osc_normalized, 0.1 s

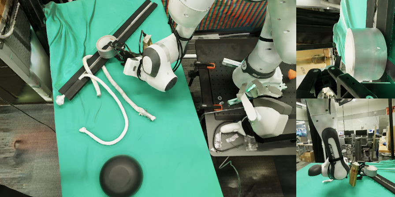R 626 -85 79, 73 -64 -23, -19 13 -97, 69. Camera 449 525 890, 1 -42 -91, -100 -3 0

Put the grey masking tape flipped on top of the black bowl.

[0.000, 0.002, -0.002, 0.004, 0.002, -0.004, 0.31]
